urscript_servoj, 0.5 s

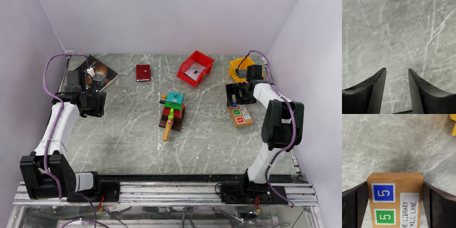R joints -4 107 73 -28 -8 -13, 416 -318 52, 48 11 -87, 19 -98 -2, 80. L joints 4 73 60 -45 9 15, 297 303 150, 54 -14 -83, -24 -97 0, 37. Camera -200 28 953, 52 -3 -85, 0 -100 3
servoj([-0.0705, 1.8646, 1.2716, -0.4887, -0.1451, -0.2242]) # right
rq_move(32) # right
servoj([0.0653, 1.2691, 1.0530, -0.7851, 0.1640, 0.2645]) # left
rq_move(151) # left

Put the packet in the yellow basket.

servoj([-0.0688, 1.8250, 1.2844, -0.4968, -0.1389, -0.2258]) # right
rq_move(147) # right
rq_move(148) # left
